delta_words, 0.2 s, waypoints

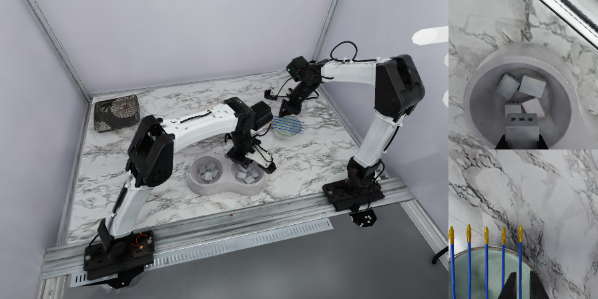R 239 680 700, -34 93 13, 28 -3 96, 12. L 80 668 445, 19 98 -3, -63 10 -77, 23. Camera 768, 0 80 60, 100 0 0

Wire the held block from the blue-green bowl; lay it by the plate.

R left 1 down 10 near 1 tipnear 1 tipright 1 open 1 L tipaway 0 close 13
